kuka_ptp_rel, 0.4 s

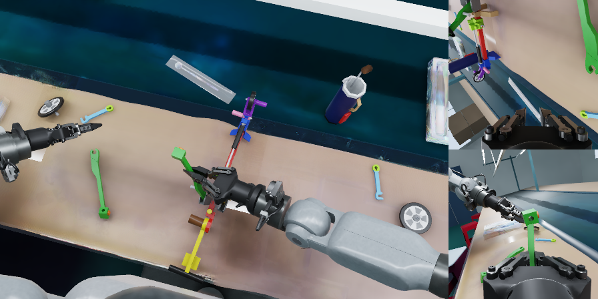R joints -2 38 -80 112 65 16 -6, 332 110 162, 20 95 -23, 94 -25 -24, 10. L joints -7 8 79 -101 65 -15 -28, 391 370 140, 59 -59 -55, -1 67 -74, 25. Camera 136 -28 1060, 28 7 -96, 24 -97 0

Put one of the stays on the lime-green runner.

R: PTP_REL {A1 -0.05, A2 -0.08, A3 0.04, A4 0.05, A5 0.05, A6 0.00, A7 0.04}
R: GRIP(0.0)
L: PTP_REL {A1 0.60, A2 -4.34, A3 0.18, A4 7.62, A5 21.65, A6 11.76, A7 -4.80}
L: GRIP(18.9)
